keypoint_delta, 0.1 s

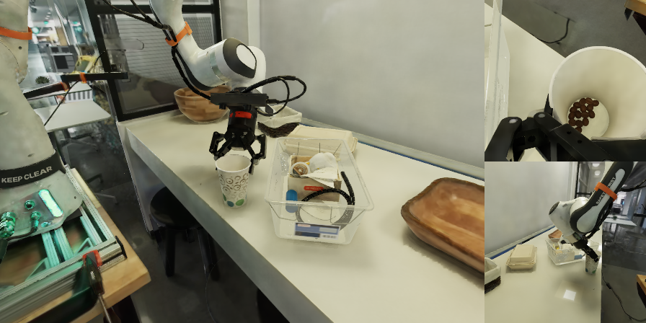R -37 319 565, -18 74 -65, -96 0 27, 83. Camera 410, -2 46 89, 100 5 0

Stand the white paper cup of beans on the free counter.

R499499501504501499494499502
